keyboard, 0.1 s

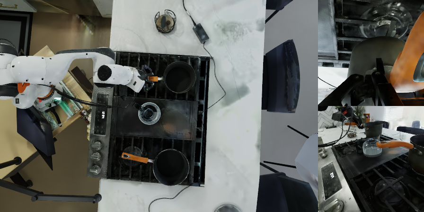R -26 1278 193, 60 80 4, -6 0 100, 26. Camera 1469, 0 100 4, 100 0 0

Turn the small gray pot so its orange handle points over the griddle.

> d2 s5 q3 x26
